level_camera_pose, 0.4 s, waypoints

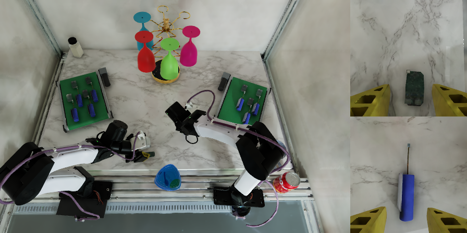R 82 880 455, 8 87 49, 98 2 -20, 39. L -94 906 345, 75 64 14, 19 -2 -98, 41. Camera 946, 3 87 49, 100 -3 0
R521720364508587549598502480039 L476726336575564514519498402041

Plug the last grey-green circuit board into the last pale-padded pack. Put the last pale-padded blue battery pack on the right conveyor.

R521722363511587548598499479040 L476725334579560511515499401042
